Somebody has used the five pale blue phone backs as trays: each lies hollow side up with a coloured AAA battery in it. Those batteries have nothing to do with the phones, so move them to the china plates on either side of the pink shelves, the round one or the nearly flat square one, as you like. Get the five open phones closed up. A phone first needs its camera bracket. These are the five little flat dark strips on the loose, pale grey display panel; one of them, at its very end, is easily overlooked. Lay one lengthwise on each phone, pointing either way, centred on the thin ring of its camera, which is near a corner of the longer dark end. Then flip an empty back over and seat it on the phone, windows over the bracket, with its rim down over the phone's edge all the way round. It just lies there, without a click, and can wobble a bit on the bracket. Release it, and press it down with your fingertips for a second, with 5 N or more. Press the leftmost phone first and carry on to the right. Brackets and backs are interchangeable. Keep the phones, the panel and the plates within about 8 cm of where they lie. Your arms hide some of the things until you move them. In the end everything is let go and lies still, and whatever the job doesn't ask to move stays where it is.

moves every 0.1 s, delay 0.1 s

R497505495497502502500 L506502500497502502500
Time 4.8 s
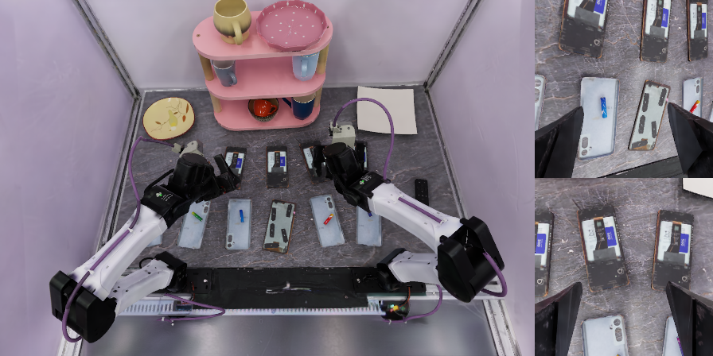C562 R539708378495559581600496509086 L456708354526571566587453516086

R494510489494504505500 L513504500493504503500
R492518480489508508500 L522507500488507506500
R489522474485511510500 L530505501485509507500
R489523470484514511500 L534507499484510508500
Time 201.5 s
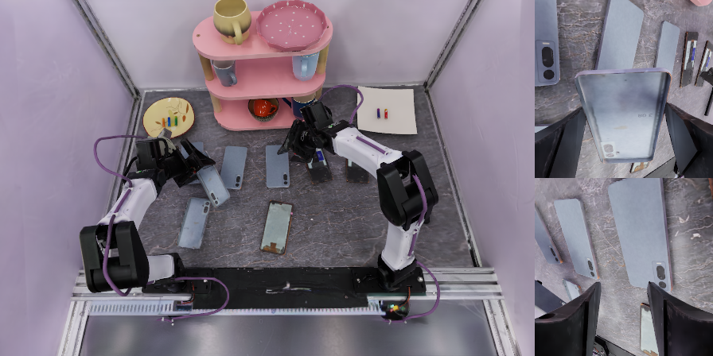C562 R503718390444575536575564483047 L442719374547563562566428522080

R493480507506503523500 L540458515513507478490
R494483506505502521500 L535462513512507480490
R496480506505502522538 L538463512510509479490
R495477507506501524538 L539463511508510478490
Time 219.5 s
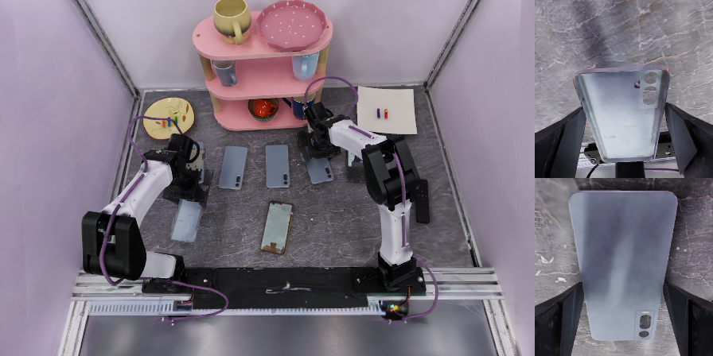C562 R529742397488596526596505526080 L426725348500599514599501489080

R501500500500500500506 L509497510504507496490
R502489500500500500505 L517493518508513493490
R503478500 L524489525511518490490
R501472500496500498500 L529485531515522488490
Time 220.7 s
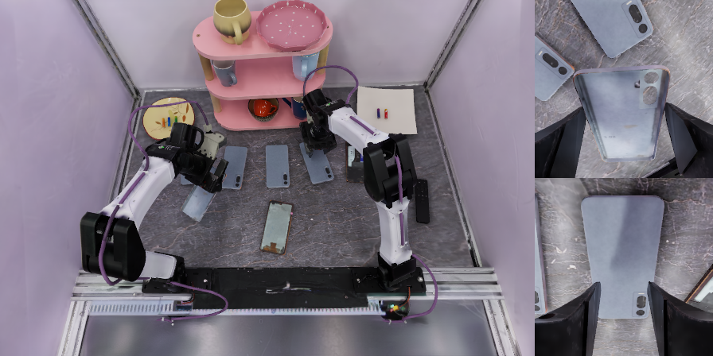C562 R529734398489597520596505526047 L443717367533588533582491443080

R501521494 L535476530523525489490
R500518496 L535475529523525490490
R499515498 L536474528524525490490
R499513499 L536473527524525490490
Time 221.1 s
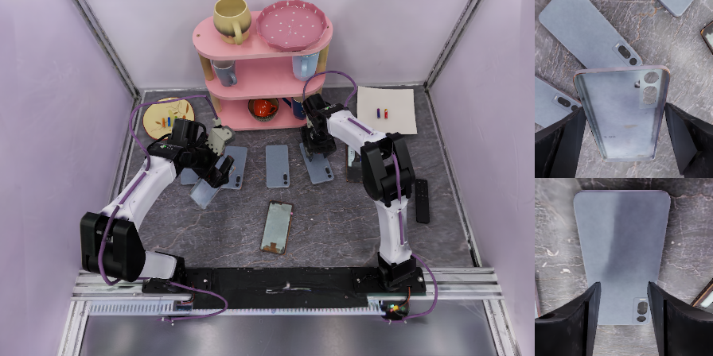C562 R529739397490598518596505526047 L451712374547579539568496427080

R500513498 L536473526525524490490
R500513497 L535473525525524490490
R500514497 L536473523525524491490
R504521488495500498500 L535474521525524491490
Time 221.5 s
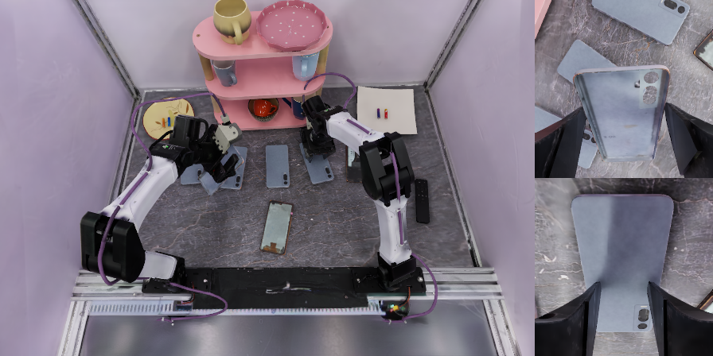C562 R529741398490598519596505526047 L459706381559568543553507415080

R508530479491500496500 L535475519526524491490
R512539469486500494500 L535476518526524491490
R516547461482500492500 L534477516526523492490
R516547461482500492500 L534481512526523492490
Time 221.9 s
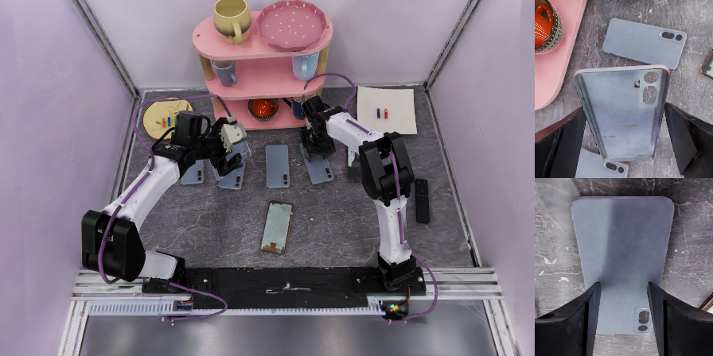C562 R529741398490598519596505526047 L467699386571555543537522410080

R516546461482500492500 L533484509525523493490
R516546461482500492500 L531487506525523493490
R515546461482500492500 L530488504525522493490
R516546461482500492500 L529490501526522493490
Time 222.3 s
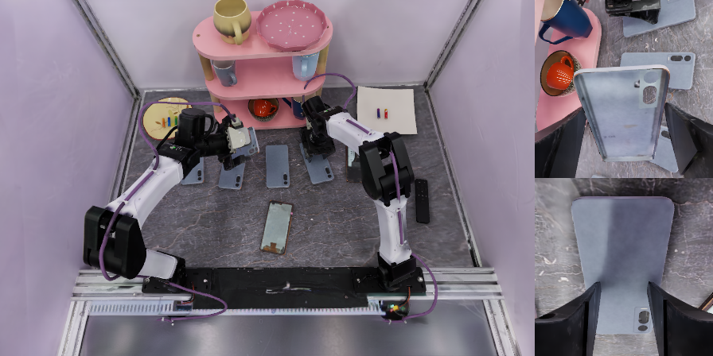C562 R529741398490598519596505526047 L475694389581543540522540411080

R516546461482500492500 L529490499527522493490
R515546461482500492500 L528491497527522493490
R516546461482500492500 L527492496527521493490
R516546461482500492500 L526495493528521493490
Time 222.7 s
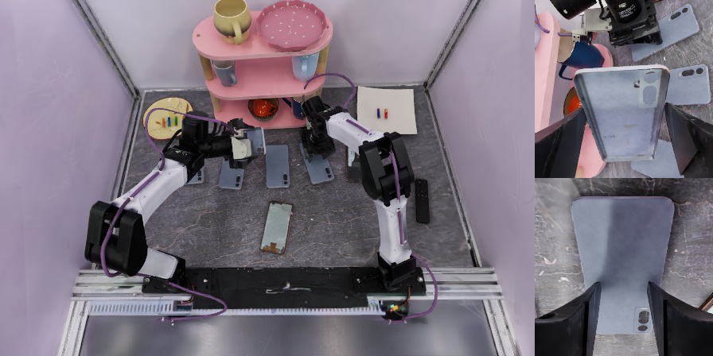C562 R529741398490598519596505526047 L483691389589532533510557418080

R516546461482500492500 L525496490528520493490
R515546461482500492500 L523498486528520492490
R515546461482500492500 L521497484529520492490
R515546461482500492500 L519497481529520492490
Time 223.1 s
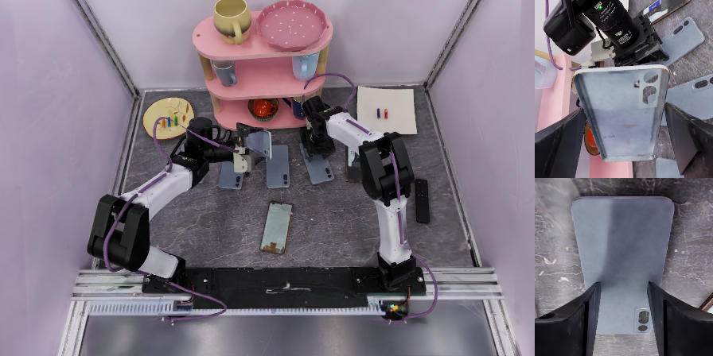C562 R529741398490598519596505526047 L489691386595521524501573432080

R516546461482500492500 L518497479530519492490
R516546461482500492500 L516497475530519492490
R516546461482500492500 L515497473530518492490
R515546461482500492500 L513496470530518492490
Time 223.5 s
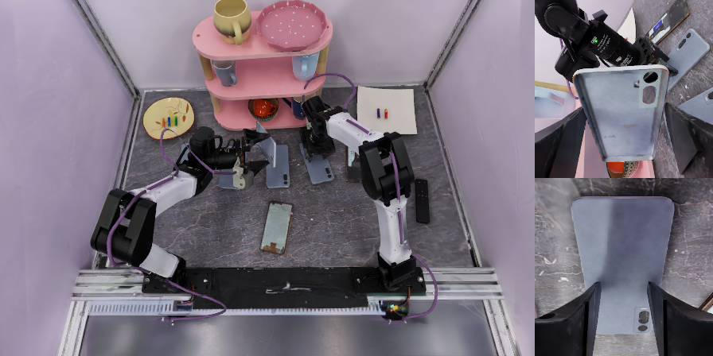C562 R529741398490598519596505526047 L494690380598512513496587450080

R516546461482500492500 L511496468530518492490
R516546461482500492500 L509497466529518492490
R515546461482500492500 L507498466528516492490
R515546461482500492500 L506499472522513493490
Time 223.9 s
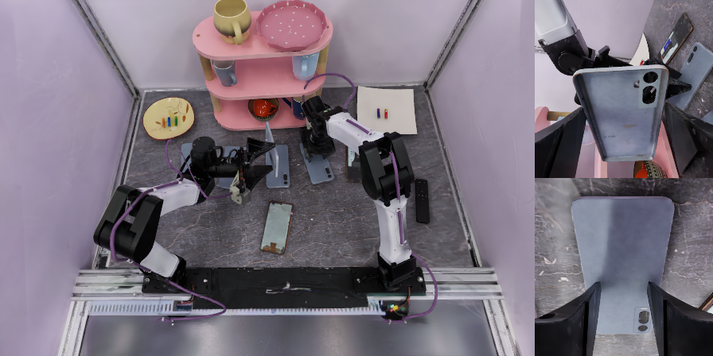C562 R529741398490598519596505526047 L497689371600504501496596473080

R516546461482500492500 L505499475520511494490
R516546461482500492500 L504499478517510495490
R515546461482500492500 L503501479515508496490
R515546461482500492500 L505503483510507497490
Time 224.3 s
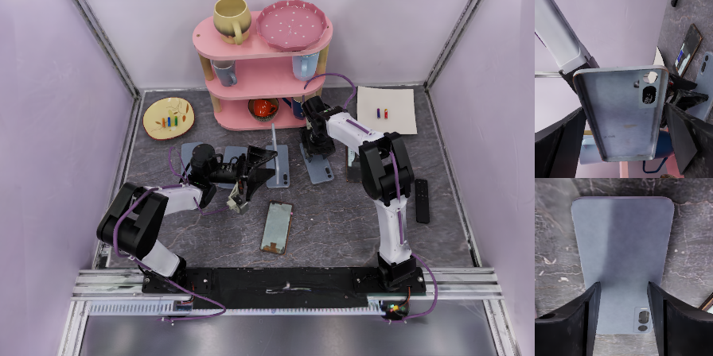C562 R529741398490598519596505526047 L498687365600500493499599489080

R516546461482500492500 L507505487507505498490
R516546461482500492500 L509505490505504498490
R516546461482500492500 L508505492504503499490
R516546461482500492500 L507505494503502499490
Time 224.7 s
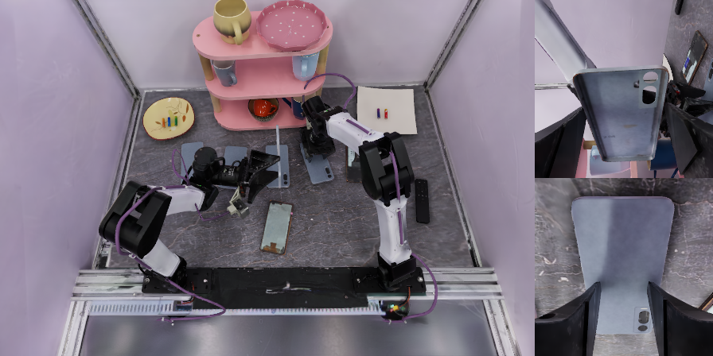C562 R529741398490598519596505526047 L500687362599499489501600494080

R516546461482500492500 L507505497
R516546461482500492500 L505505498
R516546461482500492500 L504504500
R516546461482500492500 L502502501
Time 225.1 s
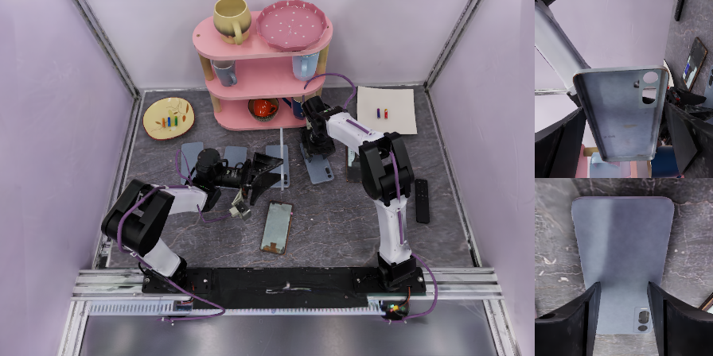C562 R529741398490598519596505526047 L502687361599499487500600494080

R515546461482500492500 L501502501
R516546461482500492500 L501502501
R516546461482500492500 L501502501
R515546461482500492500 L501502501
R516546461482500492500 L501502500
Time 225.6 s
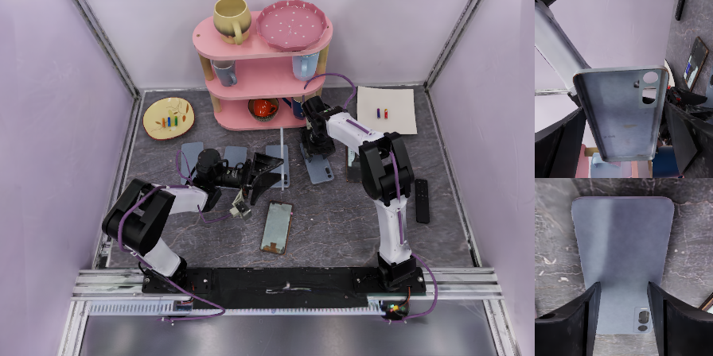C562 R529741398490598519596505526047 L502688361599498487501600495080

R516546461482500492500
R515546461482500492500
R515546461482500492500 L499502500
R515546461482500492500 L499502499
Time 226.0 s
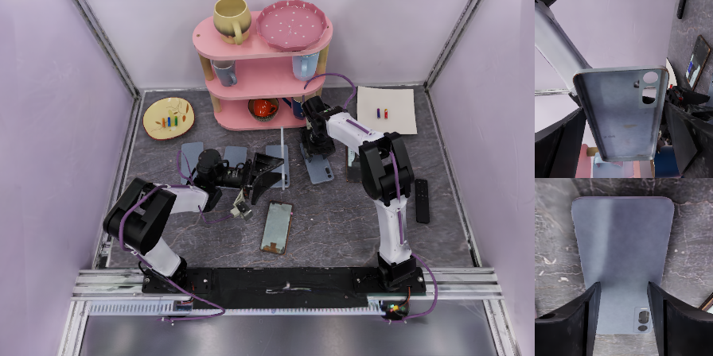C562 R529741398490598519596505526047 L502687361599498487502600497080

R516546461482500492500 L499503499
R516546461482500492500 L499502499
R516546461482500492500 L499502499
R516546461482500492500
R516546461482500492500
R515546461482500492500
R516546461482500492500
R515546461482500492500
R512535470486500494500
R508525478490500496500
R504504486495501498500
R501484493500501501500
R503469488501504507500
R506454483501506514500
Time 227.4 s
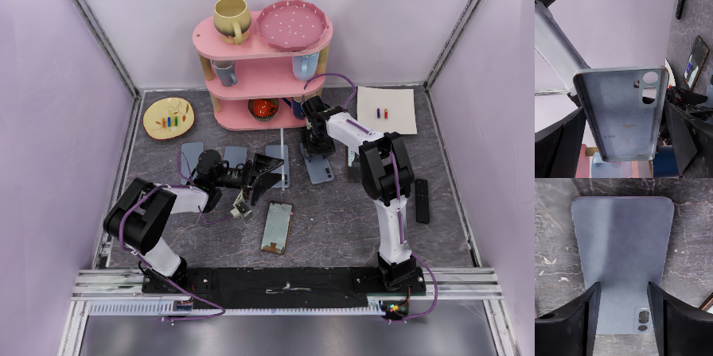C562 R529740398489598519596505526047 L502688361599498487501600496080

R504451485503510520500
R499453490506512524500
R490466494506513526500
R482477497506512527500
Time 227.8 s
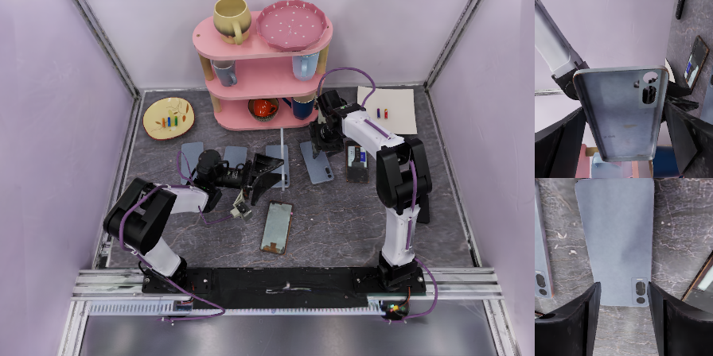C562 R532729394474594523596522517047 L502688361599498487501600496080

R479480500506511529500
R479475503507512530500
R480469504509511531500
R480464505510511531500
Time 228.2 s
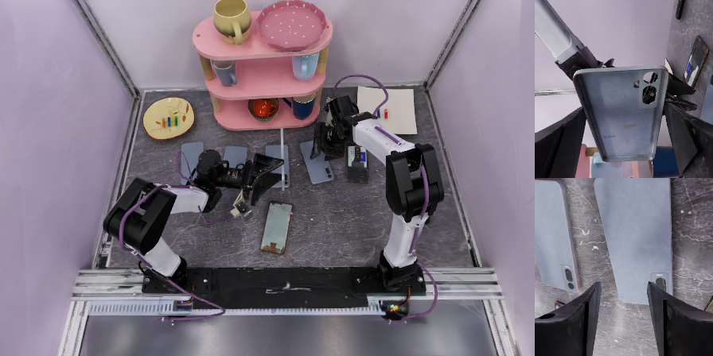C562 R529728393457586528590544506047 L502688361599498487501600496080

R480461504510509532500
R479460504509508532500
R480459503509506533500
R480458502509505533500
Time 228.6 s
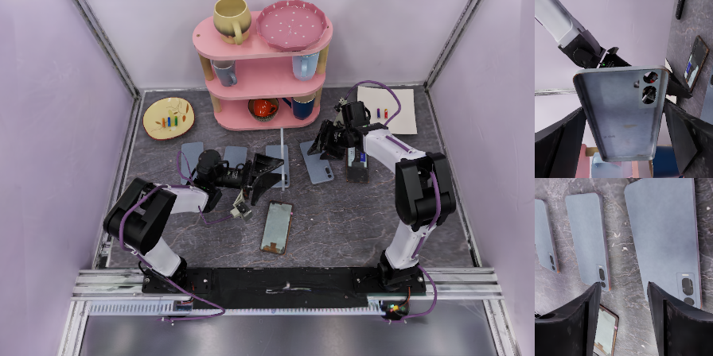C562 R525722393439571536576565499047 L502688361599498487501600496080

R480456500508503534539
R480453499508501534539
R479449498508498534527
R480448496508497534500
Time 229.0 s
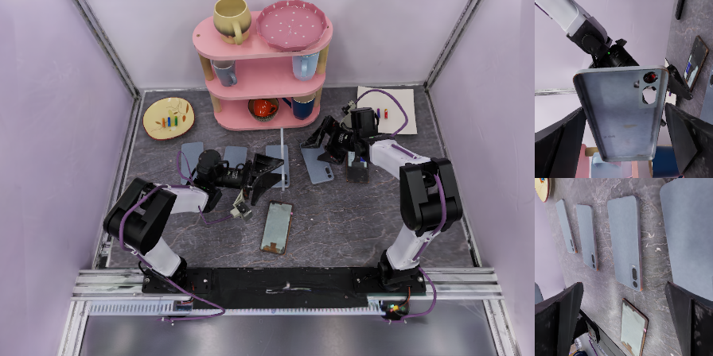C562 R522715393424551541555584497085 L502688361599498487501600496080

R481447494508494533500
R482447491507492533500
R483447488506488531500
R484451485505486530500
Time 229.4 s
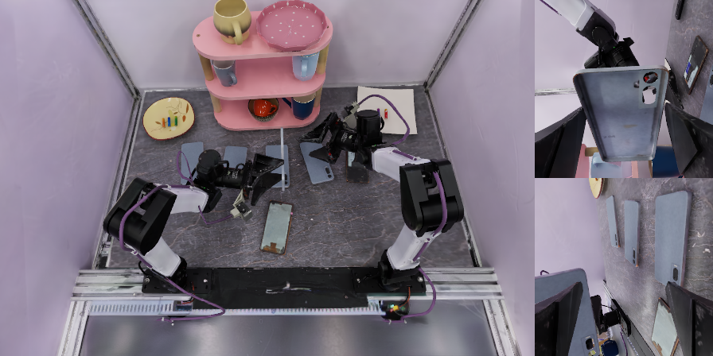C562 R517704392412526540529596500085 L502688361599498487501600496080

R485460477502482528500
R486469469500480526500
R485477466499482519500
R484479467501486514500
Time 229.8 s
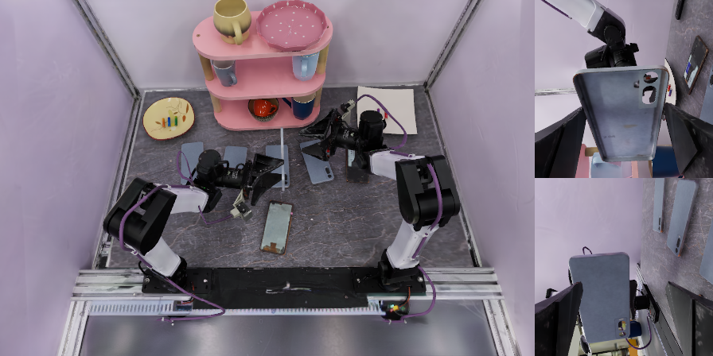C562 R514696388404504527504600501085 L502688361599498487501600496080

R483481470503489509500
R484486473503491507500
R485490477502493505500
R488493481502496503500
